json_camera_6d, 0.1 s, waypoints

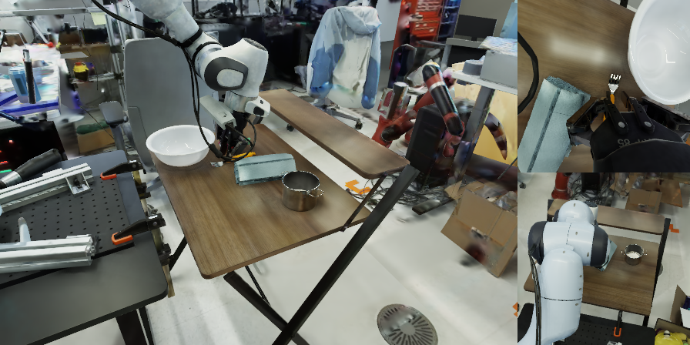R -103 -54 1008, -28 79 54, -60 -58 55, 31. Camera 520, 0 -85 -53
{"arm": {"position": [-0.103, -0.054, 1.008], "rotation": [-0.749, 0.172, -0.640, -0.600, -0.584, 0.546], "gripper": 0.031}}

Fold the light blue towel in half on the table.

{"arm": {"position": [-0.101, -0.092, 0.991], "rotation": [-0.821, 0.181, -0.541, -0.541, -0.547, 0.639], "gripper": 0.030}}
